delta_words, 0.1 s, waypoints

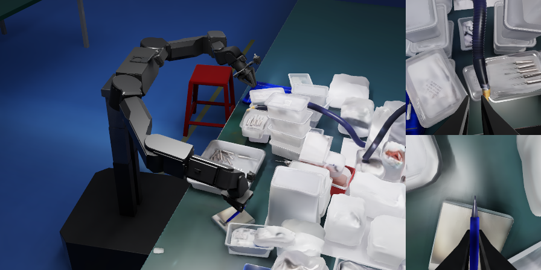R 137 1203 1274, 18 98 11, 77 -7 -64, 11. L 233 1022 1907, 59 75 -30, -46 0 -89, 15. Base. Camera 1248, 0 56 83, 100 0 0

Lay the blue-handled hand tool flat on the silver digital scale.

R down 6 near 1 tipaway 0 close 11 L right 0 tipaway 0 open 1 B500500500
